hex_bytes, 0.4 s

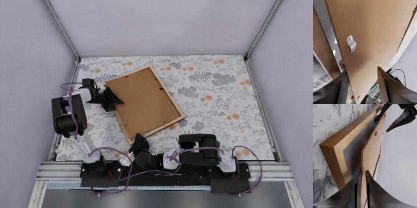R -115 910 318, -61 29 73, -10 -95 30, 9. L -227 911 507, 63 70 32, 61 -71 35, 45. Camera 959, -2 87 49, 100 2 0

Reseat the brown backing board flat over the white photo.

7D38108227EE7D6809D528038137FC7EA7FC80C778
